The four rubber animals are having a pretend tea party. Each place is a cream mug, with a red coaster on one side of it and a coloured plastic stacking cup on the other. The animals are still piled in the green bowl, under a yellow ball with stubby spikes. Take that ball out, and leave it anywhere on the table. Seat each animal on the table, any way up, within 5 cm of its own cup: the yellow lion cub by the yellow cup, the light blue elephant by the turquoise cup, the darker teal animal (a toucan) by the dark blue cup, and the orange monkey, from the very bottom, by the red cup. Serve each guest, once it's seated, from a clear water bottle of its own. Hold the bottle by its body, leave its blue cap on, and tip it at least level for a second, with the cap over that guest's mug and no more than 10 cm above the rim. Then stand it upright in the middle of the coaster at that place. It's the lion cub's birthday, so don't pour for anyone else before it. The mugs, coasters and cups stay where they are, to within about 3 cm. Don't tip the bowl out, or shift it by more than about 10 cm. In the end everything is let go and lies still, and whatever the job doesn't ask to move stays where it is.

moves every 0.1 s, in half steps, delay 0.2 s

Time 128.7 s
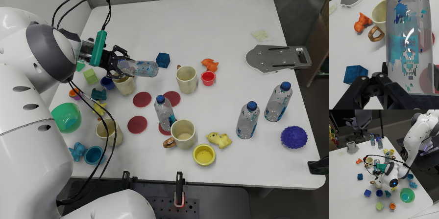C556 R437678420578563504471541414062e419570322

hold
hold
hold
hold
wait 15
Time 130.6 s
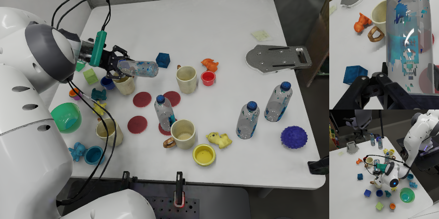C556 R437678419578563504471541413062e419570322

hold
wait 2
R498500500495492515490
R498498498493486531490
R498496496488482543490
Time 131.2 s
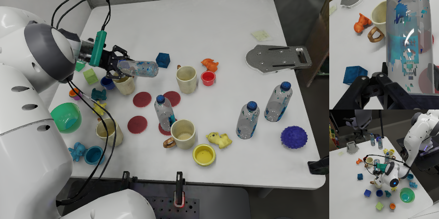C556 R437677419578563504471541413062e420568322

R501492490485480552490
R501488486484478556490
R498490482484478558490
R494490481484478558490
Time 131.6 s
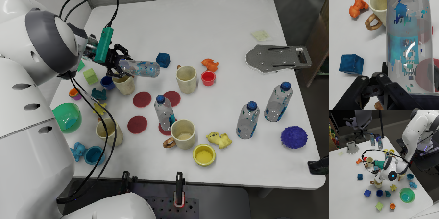C556 R437678420567574507472534410062e424562321

R490492481484478556490
R488492483486478556490
R487492487488478556490
R485492489490478557490
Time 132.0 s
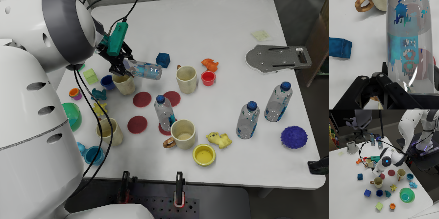C556 R438677418541591505474517405062e438552318

R487492493492480557490
R487492495494480559490
R488492497496482559490
R488492499500482558490
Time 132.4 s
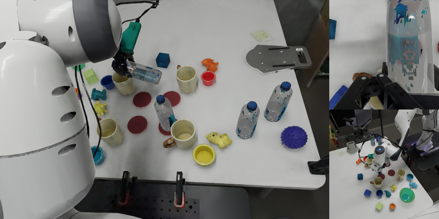C556 R437677415518598501479504402062e448548317

R486492501502484558490
R486494505502484560490
R485498510504486560490
R485502514504486562490
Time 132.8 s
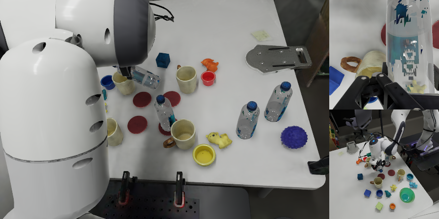C556 R436676411490599496487495401062e461547315

R487504513505486564490
R487502513505486564490
R488498517507488566490
R489494525507488566490
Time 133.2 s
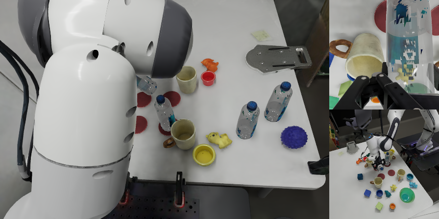C556 R434677407461592493497492400062e475552314

R489492529509488567490
R491492533509488567490
R494492535509490567490
R498498538510492559490
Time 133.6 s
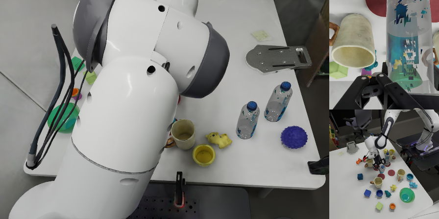C556 R432679404438578489508492401062e487560313

R500504542509496551490
R503510544510500537490
R505512546509502527490
R506500544508504519490
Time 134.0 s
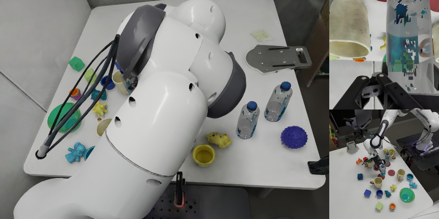C556 R431682402423562485515495401062e495572314

R508496541506504516490
R510496539505504514490
R512500537505504512490
R512498537507504511490
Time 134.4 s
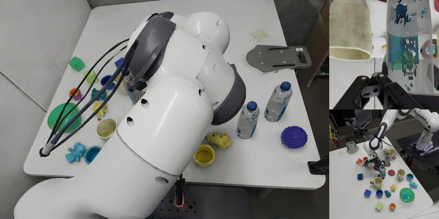C556 R430685403420558485516496401062e496578315

R514502535507504509490
R514504535507504509490
R516508535505504510490
R516506537505504508490
